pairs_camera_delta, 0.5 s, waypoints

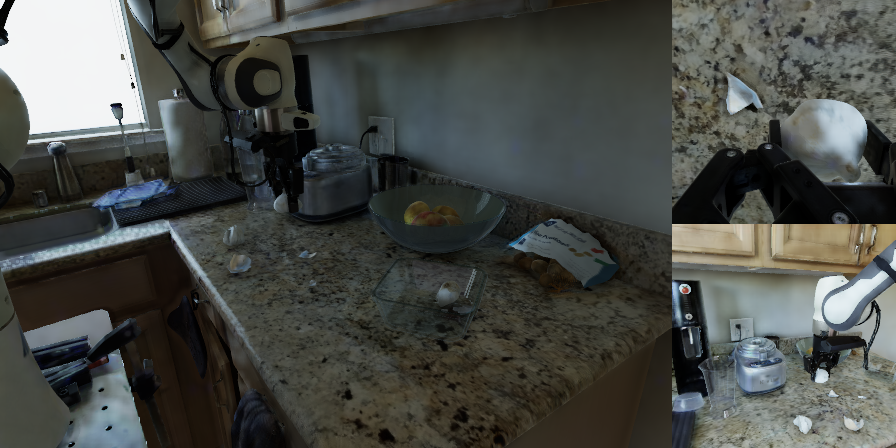R -111 -41 954, 7 94 33, -57 -24 78, 59. Camera 405, -6 -93 -36

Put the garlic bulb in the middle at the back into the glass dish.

position x=+132 y=+44 z=-172 rotation rx=+1.1 ry=-12.1 rz=-6.9 grip=-40
